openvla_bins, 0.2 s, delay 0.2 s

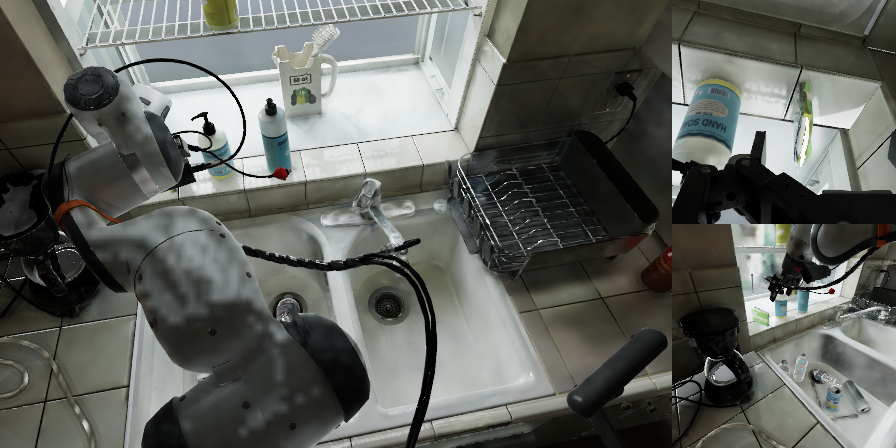R -368 -114 881, -17 18 97, -92 32 -22, 87. Camera 885, -1 -60 -80

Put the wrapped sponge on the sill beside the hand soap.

done
